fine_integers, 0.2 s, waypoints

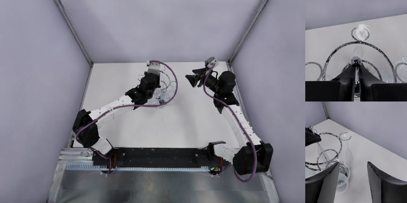R 360 -164 327, 75 66 -2, 66 -75 -1, 50. L 384 20 276, 95 -23 -23, -23 -97 4, 5. Camera -168 16 962, 49 3 -87, 1 -100 -3
35955,-16388,32663,-18169,-6724,-17799,5025,38450,2049,27623,23188,-2339,18334,539

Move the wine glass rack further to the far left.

35941,-16365,32704,-18197,-6811,-17847,5042,38639,1958,30706,22093,-1599,18928,0
